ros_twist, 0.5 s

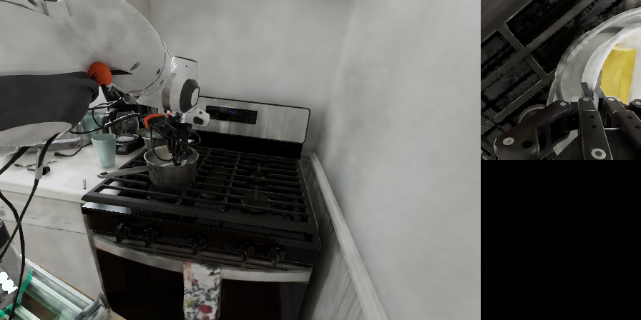R 478 -138 151, 1 13 -99, 35 93 13, 7. Camera -118 -605 525, 85 33 -42, 40 -91 9

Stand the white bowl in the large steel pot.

twist: {linear: {x: 0.000, y: 0.002, z: -0.016}, angular: {x: -0.02, y: 0.01, z: 0.01}}
gripper: {position: 0.000}
